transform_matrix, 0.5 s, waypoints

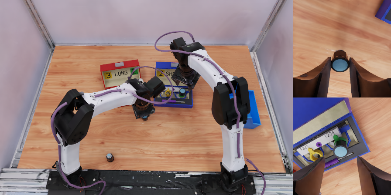R 407 -150 102, 27 -19 -94, -53 -85 2, 56. L 275 29 59, 34 6 -94, 34 -94 7, 29. Camera -184 -10 942, 53 3 -85, 3 -100 -2
right matrix: 0.804 -0.529 0.271 0.407 -0.494 -0.849 -0.190 -0.150 0.331 0.019 -0.944 0.102; gripper: 0.056
left matrix: 0.877 0.340 0.338 0.275 0.342 -0.938 0.057 0.029 0.337 0.065 -0.939 0.059; gripper: 0.029

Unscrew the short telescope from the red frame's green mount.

right matrix: 0.805 -0.528 0.271 0.407 -0.493 -0.849 -0.190 -0.150 0.330 0.020 -0.944 0.102
left matrix: 0.879 0.347 0.327 0.272 0.344 -0.936 0.067 0.031 0.329 0.054 -0.943 0.053; gripper: 0.012
